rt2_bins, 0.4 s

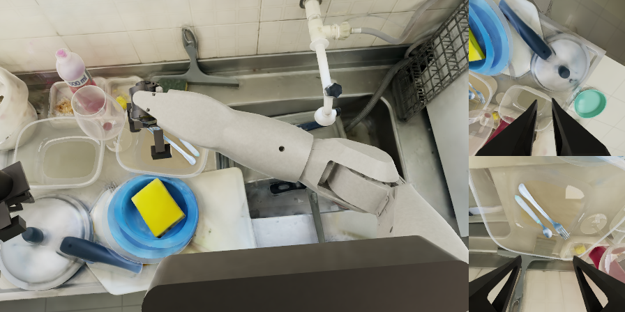R 549 185 128, 27 2 -96, -6 100 1, 88. L 345 460 204, -12 -6 -99, -42 91 0, 24. Camera 155 38 1012, 30 -2 -95, -7 -100 0

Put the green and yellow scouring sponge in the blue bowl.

0 163 122 116 127 139 109 6 128 128 128 128 128 128 187
